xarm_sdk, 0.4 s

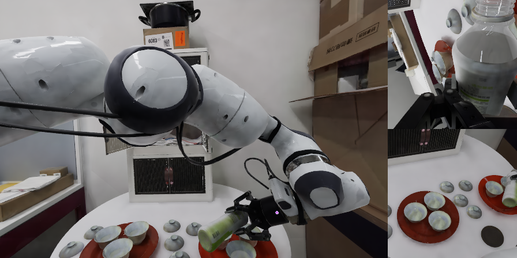R 538 -292 128, 7 89 -45, -24 -43 -87, 56. Camera 25 -382 459, 92 37 -6, 37 -93 -4
arm.set_servo_cartesian([538.3, -292.4, 127.6, -117.5, 10.4, -10.2])
arm.set_gripper_position(543)

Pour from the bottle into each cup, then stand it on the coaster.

arm.set_servo_cartesian([536.0, -291.0, 158.8, -124.9, -11.4, -11.0])
arm.set_gripper_position(154)
